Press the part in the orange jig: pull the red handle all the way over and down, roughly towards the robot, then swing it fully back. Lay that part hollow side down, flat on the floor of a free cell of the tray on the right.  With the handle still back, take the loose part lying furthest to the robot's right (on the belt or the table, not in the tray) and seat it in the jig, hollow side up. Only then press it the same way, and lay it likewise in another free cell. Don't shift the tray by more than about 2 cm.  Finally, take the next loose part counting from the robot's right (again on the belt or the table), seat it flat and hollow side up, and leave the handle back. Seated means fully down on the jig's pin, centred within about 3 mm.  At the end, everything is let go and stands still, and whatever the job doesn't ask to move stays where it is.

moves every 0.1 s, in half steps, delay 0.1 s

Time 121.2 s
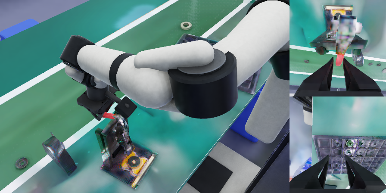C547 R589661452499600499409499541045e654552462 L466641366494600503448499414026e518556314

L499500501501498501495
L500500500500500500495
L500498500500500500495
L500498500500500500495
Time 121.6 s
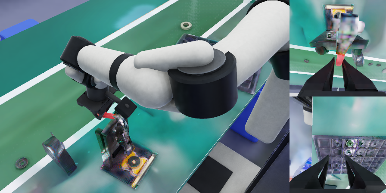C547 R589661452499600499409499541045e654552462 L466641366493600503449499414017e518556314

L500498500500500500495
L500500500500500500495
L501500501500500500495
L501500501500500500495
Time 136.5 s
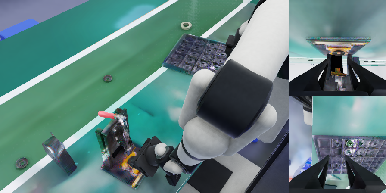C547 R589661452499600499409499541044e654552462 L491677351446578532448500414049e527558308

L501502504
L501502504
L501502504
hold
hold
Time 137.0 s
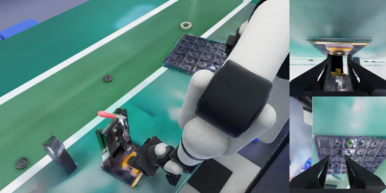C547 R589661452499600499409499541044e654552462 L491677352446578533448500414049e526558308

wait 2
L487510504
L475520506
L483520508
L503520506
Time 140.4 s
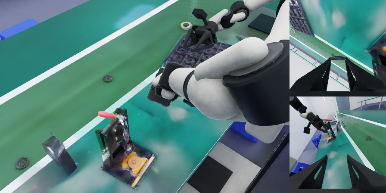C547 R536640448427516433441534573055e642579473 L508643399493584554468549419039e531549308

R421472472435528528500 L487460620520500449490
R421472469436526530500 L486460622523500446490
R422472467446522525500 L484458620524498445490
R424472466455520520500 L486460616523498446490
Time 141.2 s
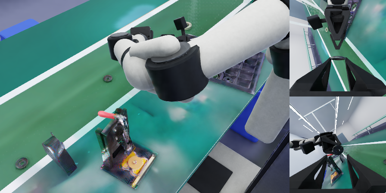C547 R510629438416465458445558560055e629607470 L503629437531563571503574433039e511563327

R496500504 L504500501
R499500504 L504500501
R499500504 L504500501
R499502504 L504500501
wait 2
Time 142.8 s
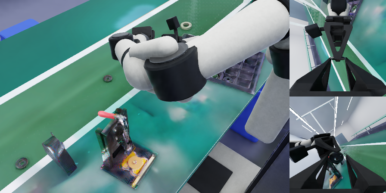C547 R503628435416465458446558561040e624609469 L503630437531563571503574433039e511564328

R500500500500500500490
R500500500500500500491
R500500500500500500491
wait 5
L503500500500500500519
L503500500500500500519
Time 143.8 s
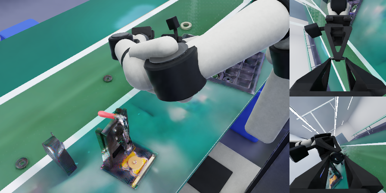C547 R503628435416465458446558561039e624609469 L503629437531563571503574433043e511564328

L500498500500500500514
L493500499
L493502499
L496502499
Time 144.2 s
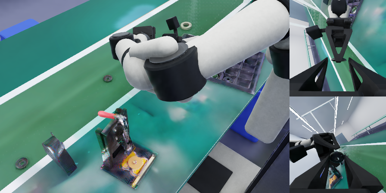C547 R503628435416465458446558561039e625608469 L504629437532563571503575433057e511563328

L496502499
R524508510501498499490 L483492489
R549518521 L468482476
R588530537523488492490 L438484472493500513500
R609536541541478485490 L410490469487498524500
R622542548557472478490 L407516500483502540500
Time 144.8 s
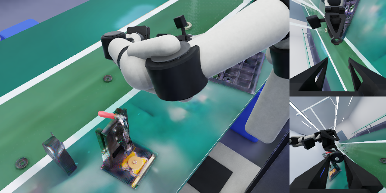C547 R518634441418477448445552565039e633599471 L494627433528567568498572430057e510563329

R620532547561470479490 L415546525477506548500
R622532540559468478490 L429560551477506548500
R623536538561468476490 L435562556479506547500
R623536536561468476490 L432562554479506547500
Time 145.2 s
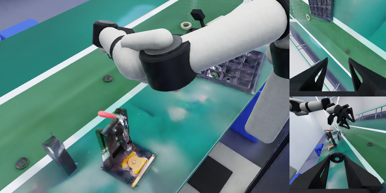C547 R542642450431518430436531570039e645578473 L477637438503584555472553420057e508566338

R623534536559470478490 L435568551477506545500
R623534533558470476490 L439572552476504547500
R623536533559470475490 L443574554476504547500
R617538530559468475490 L456582552477506545500
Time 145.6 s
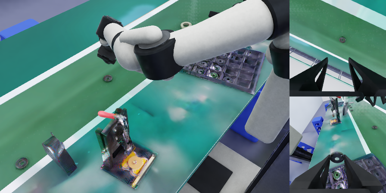C547 R567650457453559434424513564039e653563468 L461651448473588540456525414057e506574353

R613542531558470476490 L465592547477506545500
R600554530559470478490 L483596534483506534500
R592564527559470478490 L494588525487504524500
R564574516550476482490 L499576513494502511500
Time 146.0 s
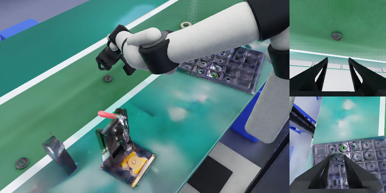C547 R590662463480589459412502548039e658556463 L455668454452582529449501414057e508584367

R541580507540480486490 L506570508
R518568499520488492490 L506558506
R501554487501494499490 L504546504
R500532492 L504522507
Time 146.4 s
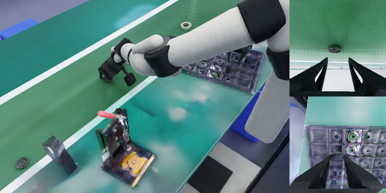C547 R594675465488596475409499541039e657558464 L455681454451582528449499414057e511591372

R506516497 L504506507
R501504496 L500498506
R500502497 L500498506
L499498504
L499498504
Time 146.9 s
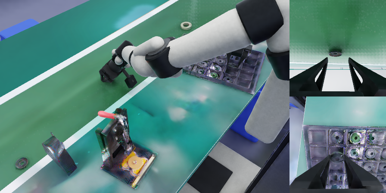C547 R595676465488596474409500541039e656560465 L456682454451582528449499414057e511592373

L499498504
hold
hold
hold
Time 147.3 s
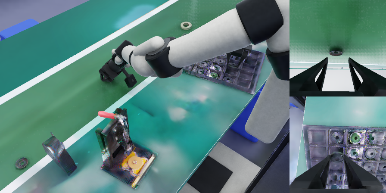C547 R594677465488596474409500541039e655560465 L456681454451582529449500414057e511592374

hold
R506516497 L501506504
R510530496 L504512507
R510534496 L507514507
R506530497 L508514506
R504518504503500500490 L503512503
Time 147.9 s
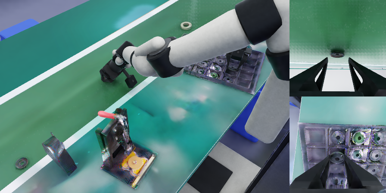C547 R595682464488596474409499541039e654563467 L456683456451582529449499414057e512594375

R506510511 L501510501
R504506513510502496490 L501510501
R507508510517502492490 L503508503
R503506500524500487490 L504506501
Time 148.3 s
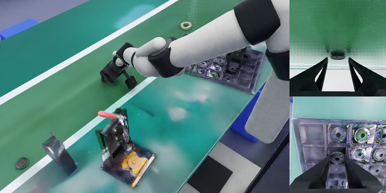C547 R597685466491598481409500541039e653564467 L456685456451582529449499414057e513595376

R500504497528500486490 L503504500
R494500497524498490490 L501502499500500500494
R496498496518498493490 L501502499500500500494
R497498497511500494514 L501502499500500500473
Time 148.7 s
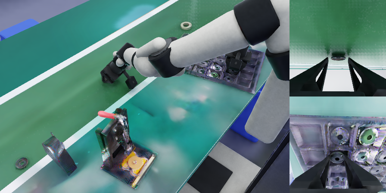C547 R597686466498600499409499541039e652566468 L456685456451582529449500414051e513595377

R497496494503500497505 L500502497499500499477
L500502500499500499489
R504498499 L500502500500500500490
R504498499 L503500500500500500490
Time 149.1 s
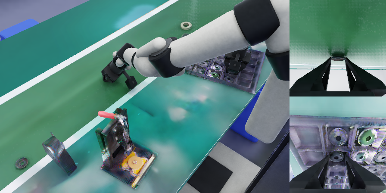C547 R596686466499600500409499541044e651566468 L456685456451582529449500414039e513595377

R504498499
hold
hold
hold
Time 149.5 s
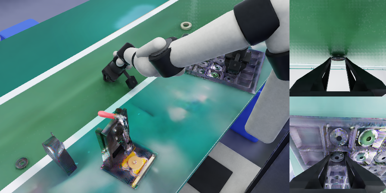C547 R597686465499600500409499540044e652565467 L456685457451582529449500414039e512594375

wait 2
R500478500 L503472500
R500456500 L504446496
R499422504 L517428469500500506490
R501400507 L528424443501498510490
R500404508 L548446407500498506490
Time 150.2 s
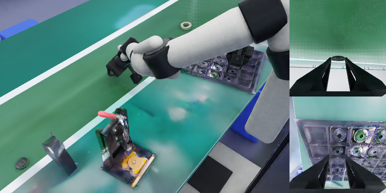C547 R596672464500600499408500540044e656558463 L465674454451581532447501415039e509587364

R501420510 L553460386500496506490
R503460506 L551472373499496507490
R500488503 L550474377500496506490
L550478377500496506490
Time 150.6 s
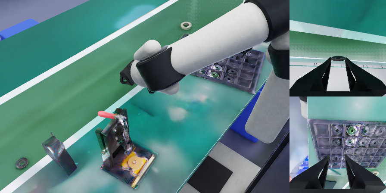C547 R596661466499600502408498540044e662550457 L481670431450581532447501415039e508576343

L550480377500496506490
L550484377
L550486377
L547488377
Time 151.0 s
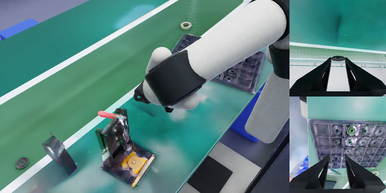C547 R596661466499600501408498540044e662550457 L495668406449580531448500414039e514567326

L547488377501498504490
L541490377503498506490
Re492492497 L534492376
Re492492497 L516496371
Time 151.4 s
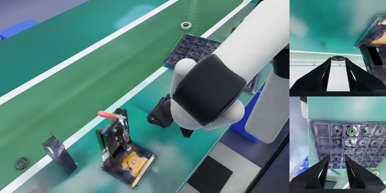C547 R598663464501600498409502541044e661550457 L506668380448579531448499414039e524559312

R489492511 L500498367
R489492511 L461508370501500507490
R504502496 L430516370499498507490
R506504494 L425522419
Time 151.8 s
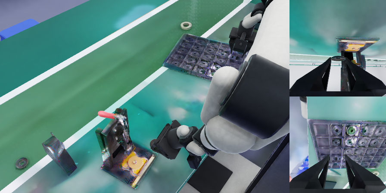C547 R597662465500600500409500541044e661550457 L502670355446578532448500415039e532554305

L435530460
L450534504
R504502501 L462532521
L479528521e476530507
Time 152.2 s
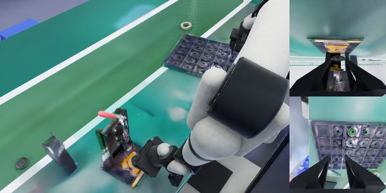C547 R597662465500600500408499540044e661550457 L491676351445578531450498414039e529556306

L483522511e484524501
L504520490
L500500500500500500490
L500500500500500500490
